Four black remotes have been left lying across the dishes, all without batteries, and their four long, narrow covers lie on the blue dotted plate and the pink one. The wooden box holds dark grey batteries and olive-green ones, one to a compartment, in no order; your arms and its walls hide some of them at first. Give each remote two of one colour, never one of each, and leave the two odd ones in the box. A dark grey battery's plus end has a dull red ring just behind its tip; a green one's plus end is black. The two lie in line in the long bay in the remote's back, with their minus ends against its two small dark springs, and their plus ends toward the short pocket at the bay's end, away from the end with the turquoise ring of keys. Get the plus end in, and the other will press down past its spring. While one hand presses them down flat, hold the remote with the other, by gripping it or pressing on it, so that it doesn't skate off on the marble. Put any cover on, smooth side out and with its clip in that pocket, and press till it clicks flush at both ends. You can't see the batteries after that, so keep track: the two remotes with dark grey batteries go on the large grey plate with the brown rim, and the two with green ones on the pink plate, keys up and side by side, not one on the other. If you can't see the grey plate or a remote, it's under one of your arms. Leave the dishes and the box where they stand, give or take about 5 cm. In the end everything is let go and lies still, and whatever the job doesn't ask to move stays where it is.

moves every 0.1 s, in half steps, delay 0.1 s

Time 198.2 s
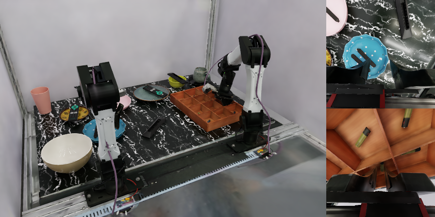C530 R584672546478598498492500600022 L445655485542573554577504436062

R502506496 L498498478501508489500
R502506496 L501500479498508488500
R502506496 L506500482498506488500
R502506496 L511500486497506490500
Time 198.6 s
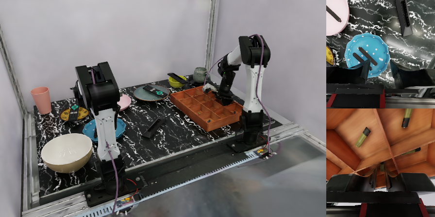C530 R584672546478598498492500600022 L443655483544572555576504435062

R502506496 L513498487497504490500
R502506496 L511498488497502490500
R503506495 L511498488495502491500
R503506495 L511498488495500491500
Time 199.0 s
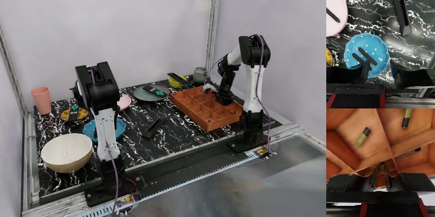C530 R584672547478598498492500600022 L443655483545571554575504434062

R502506496 L511498491497500493500
R502506496 L506498495498500494500
R502506496 L503498497
R502506496
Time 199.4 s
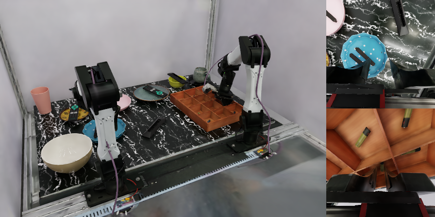C530 R584672547478598498492500600022 L444655482547570553575500433062

R502506496
R502506496 L500498503
R502506496 L498498504
R503506495 L498498504
R503506495 L498498504
R502506496 L498498504
R502506496 L498498504
R502506496 L498498504
R500502497 L498498504
R500498500500500500500 L498498504
R500498500500500500478 L498498504
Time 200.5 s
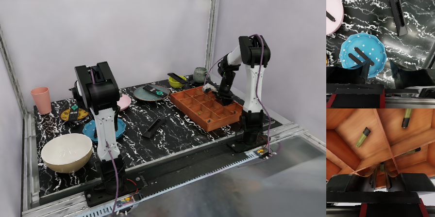C530 R584672547478598498492500600022 L445655481548570553575499433062

R502498499500500500478 L498498504
R500498497500500500486 L498498504
R499498493497500500491 L498498504
R501498494497500500491
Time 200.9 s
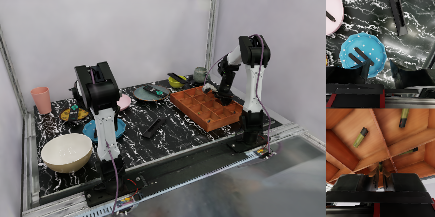C530 R584672548478598500492498600009 L444655482548570553575500433062

R501498494497500500491
R502484496
R500470497
R500440500
R498412504
R497392513
R499382514508500501491
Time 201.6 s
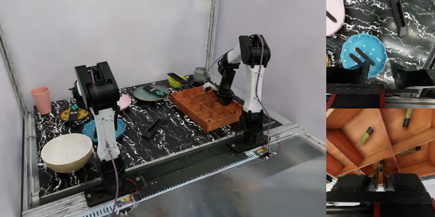C530 R584667547479598495492503600009 L444655482548570553575500433062

R489374499504514499491
R478364489502526496491
R453388477499538496491
R432416460497546493491
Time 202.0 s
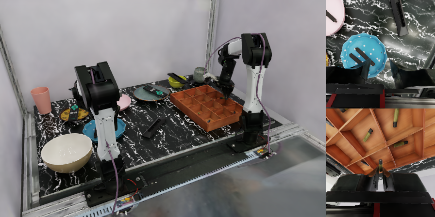C530 R580653546480598496501504600009 L444655482548570553575500433062

R439444457495542494491
R439456460497548493491
R438458465499552493491
R443460474503546495491
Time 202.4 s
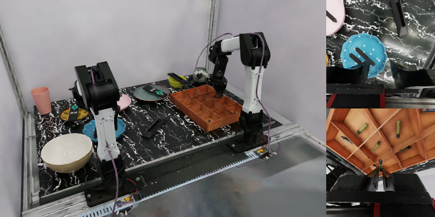C530 R572651539483598492517510598009 L444655482548570553575500433062

R433460472503548495491
R432460470503552495491
R440462477505548496491
R431462476505550496491
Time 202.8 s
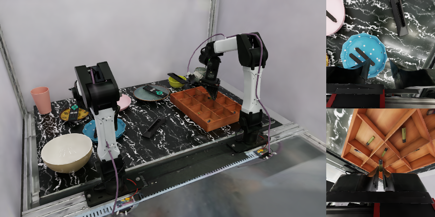C530 R562651533486599491534513593009 L444655482548570553575500433062

R426462475505552496491
R432464483506546498491
R426466478503548497491
R424472476499552496491
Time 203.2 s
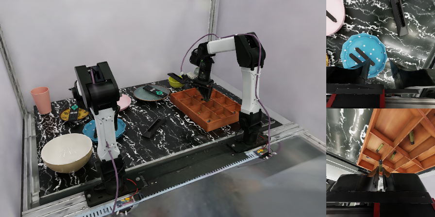C530 R553649527488599492551513585009 L444655482548570553575500433062

R434474482500546497491
R426474478500548497491
R422472473499552496491
R428472481502546496491
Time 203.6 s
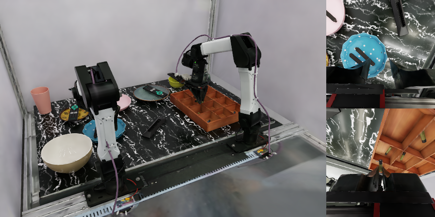C530 R543650522490599490567514573009 L444655482547570553575500433062

R421474476500548497491
R420474472499552496491
R430472477500546497491
R422472473500548497491
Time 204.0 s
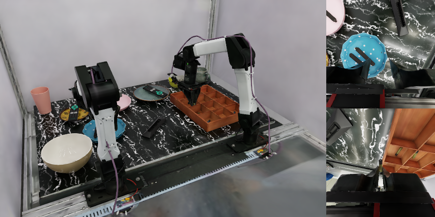C530 R532650516493599489581513557009 L444655482547570553575500433062

R419472470499550498491
R427472477500544500491
R420474472499546498491
R417472467496550498491
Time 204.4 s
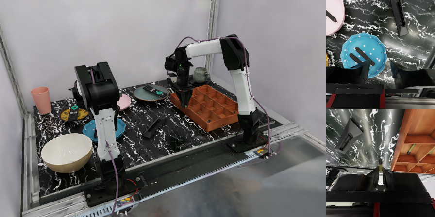C530 R524650512494599488590511543009 L444655482547570553575500433062

R425472471497544500491
R418472466496546501491
R416470460494550499491
R424470469496544501491
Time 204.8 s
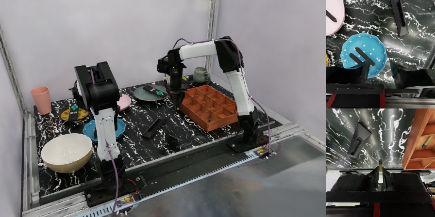C530 R514650507495599486597508525009 L444655482547570553575500433062

R417470464496546501491
R416472460494550499491
R425470468496546501491
R419470460494546499491
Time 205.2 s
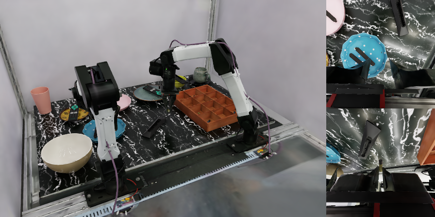C530 R503650502495599485600506506009 L444655482547570553575500433062

R418470459493550498491
R424470466494544499491
R424484461493546501491
R426494460492550499491
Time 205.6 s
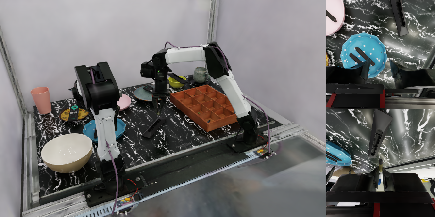C530 R492651496495598482599502485009 L444655482547570553575500433062

R436492469493544501491
R444508481495542504491
R458514493497538505491
R466522499498534507491
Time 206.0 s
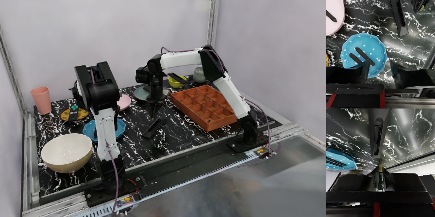C530 R487656492496598479595498469009 L444655482547570553575500433062

R473522499498530507491
R472508500500522510491
R471500503502516512491
R471492503503510513491
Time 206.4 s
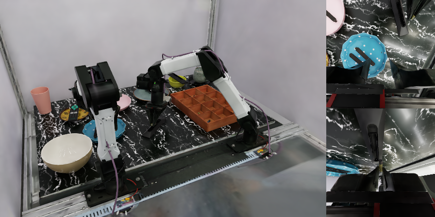C530 R487662492496597478591495460009 L444655482547570553575500433062

R476492502503508510491
R478494502503506510491
R480492501502504509491
R482494500502504509491
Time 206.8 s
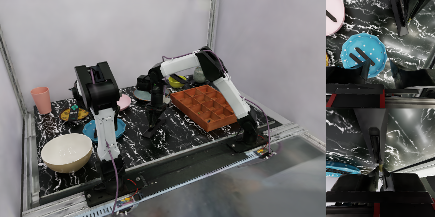C530 R487665492494598479591496458009 L444655482547570553575500433062

R482494500502504509491
R483496498501504507491
R483492498502504506491
R482486500503502507491
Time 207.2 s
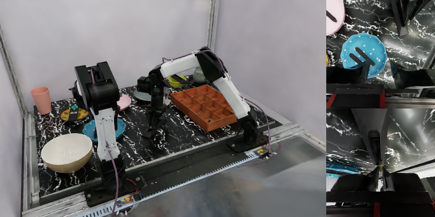C530 R486666492493597479591497458009 L444655482547570553575500433062

R484486500502502506491
R484486500502502506491
R486486499502502506491
R486486499502502506491
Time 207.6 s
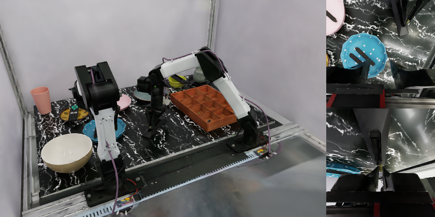C530 R486666492493597479590498457009 L444655482547570553575500434062

R487488500
R489488499
R493488501
R494488502
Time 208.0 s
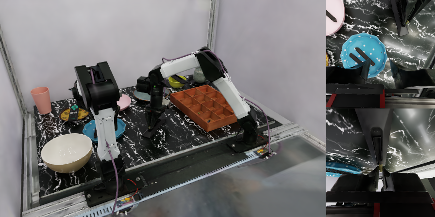C530 R485666492492598479590498457009 L444655482547570553575500434062

R494488502
R496488501
R496488501
R496488501
R496488501
R497490503
R497490503
R498492501
R498492501
R498494501
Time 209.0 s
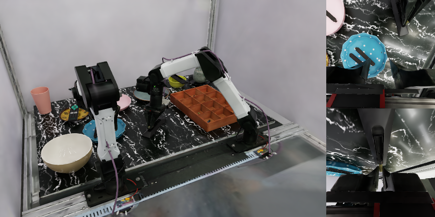C530 R484665492491597480590499457009 L444655482547570553575500434062

R500496500
hold
hold
hold
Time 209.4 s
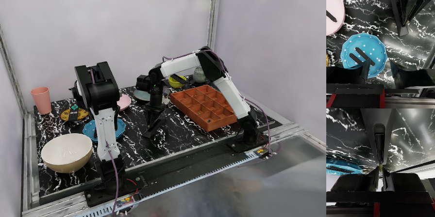C530 R484664492490597480590501457009 L444655482547570553575500434062

hold
R501506502
R503510503
R503516503
R501522502
R504526502
R506532501
R511532501
R516532500497500493491
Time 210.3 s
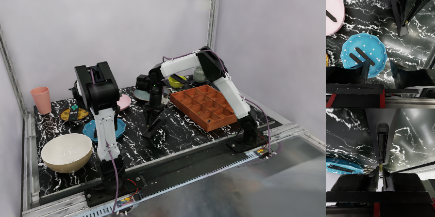C530 R483664493488597481590503457009 L444655482547570553575500434062

R519530505497500493491
R522530511497500493491
R524530517497500493491
R525530518497498493491
R524530517497498493491
R523530510497498493491
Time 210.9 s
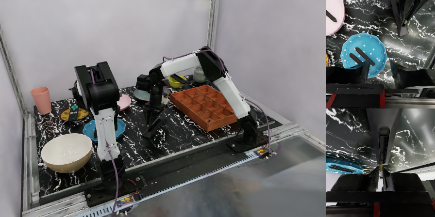C530 R483664495487597481590503457009 L444655482547570553575500434062

R521530504495498491491
R518530500495498491491
R518530500495498491491
R517530502497500493491
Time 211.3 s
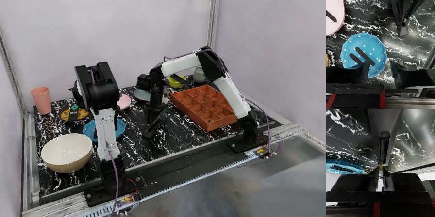C530 R483664495487597481590503457009 L444655482547570553575500434062

R517528502497500493491
R514528501497500493491
R508520501496500495491
R504516499
